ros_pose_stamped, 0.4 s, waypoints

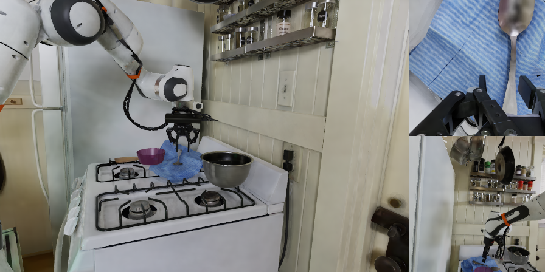R 675 198 112, 12 12 -99, -77 64 -1, 43. Camera 74 -656 361, 63 75 -18, 77 -64 4
pose: {position: {x: 0.6747, y: 0.1982, z: 0.1115}, orientation: {x: -0.422, y: 0.902, z: 0.031, w: 0.078}}
gripper: {position: 0.0431}

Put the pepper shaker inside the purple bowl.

pose: {position: {x: 0.6552, y: 0.1458, z: 0.1501}, orientation: {x: -0.257, y: 0.964, z: 0.026, w: 0.058}}
gripper: {position: 0.0570}
